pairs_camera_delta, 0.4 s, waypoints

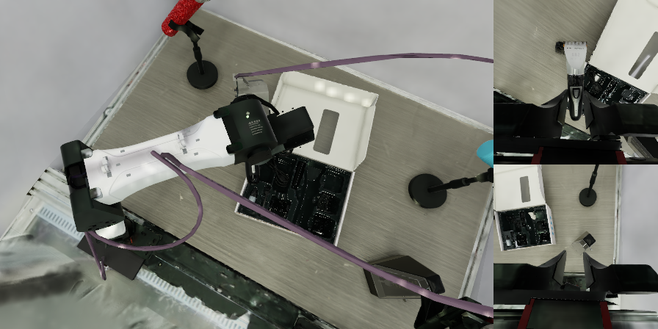R 321 230 441, 35 -49 80, 89 44 -12, 39. L 9 -42 623, -5 -25 97, 100 -9 3, 33. Camera 770, -1 -26 -97

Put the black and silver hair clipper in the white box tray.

R: position x=+0 y=+0 z=+0 grip=+1 | L: position x=+107 y=+74 z=-11 rotation rx=-0.2 ry=+4.1 rz=+16.1 grip=-33
